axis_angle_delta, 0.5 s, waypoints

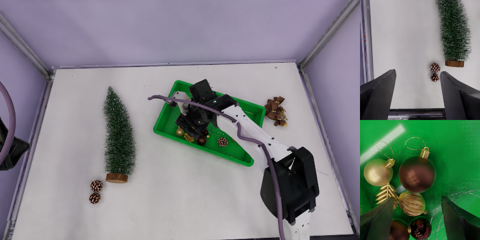R 452 -62 34, 23 38 -90, 83 -55 -1, 60. L 296 349 358, 71 -1 -71, -3 -100 -1, 58. Camera 153 3 758, 41 -2 -91, -4 -100 0

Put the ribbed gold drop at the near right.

right position: -0.2 -0.2 0.1; rotation: -0.96 -0.18 -0.19 1.7; gripper: 0.0
left position: 0.1 -0.7 -0.2; rotation: -0.85 -0.45 0.27 0.4; gripper: 5.8
